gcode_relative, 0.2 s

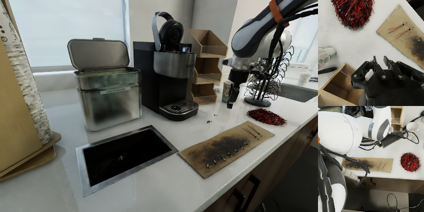R 566 -141 72, 2 2 -100, -53 85 1, 35. Camera 262 484 331, 74 -53 -42, -56 -83 4

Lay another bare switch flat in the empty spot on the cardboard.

G91 G1 X14.5 Y15.6 Z-15.3 A-0.1 B0.0 C6.1 S35.4
